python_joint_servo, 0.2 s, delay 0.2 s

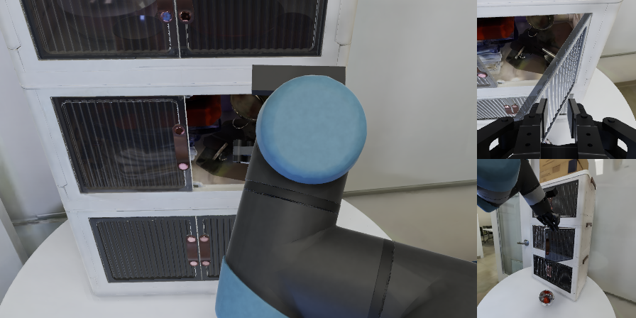R joints -210 -91 99 -140 -78 -13, 622 -150 519, 67 -15 -72, -22 -98 0, 21. Camera 167 -9 947, 73 -13 -67, -18 -98 -1
arm.servo_j([-3.669, -1.597, 1.728, -2.437, -1.364, -0.227])
arm.gripper.move(0.021)

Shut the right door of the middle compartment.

arm.servo_j([-3.614, -1.568, 1.713, -2.464, -1.383, -0.194])
